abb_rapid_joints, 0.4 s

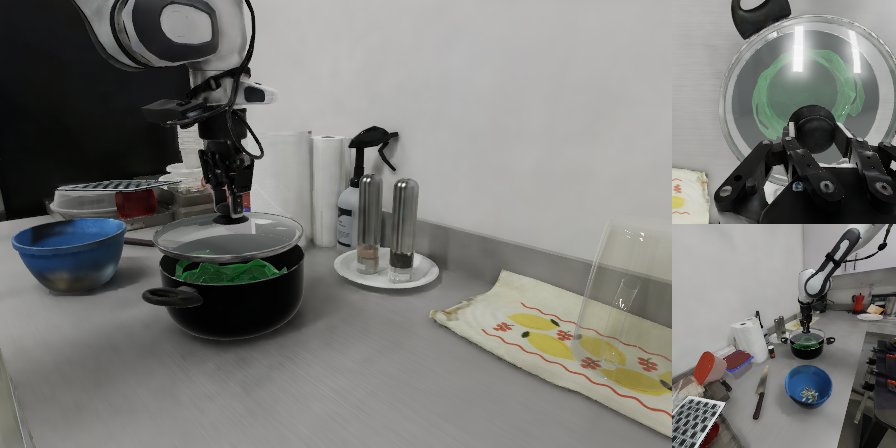R joints -4 20 5 -120 -5 141 4, 586 6 191, 0 0 -100, 1 100 0, 46. Camera 239 -596 368, 68 68 -29, 71 -70 2
MoveAbsJ [-4.4,19.7,4.7,-120.3,-4.6,141.0,4.5], vmax, fine, tool0;
g_MoveTo 46.5;

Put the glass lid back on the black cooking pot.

MoveAbsJ [-4.3,21.0,4.6,-119.7,-4.7,141.6,4.5], vmax, fine, tool0;
g_MoveTo 6.1;
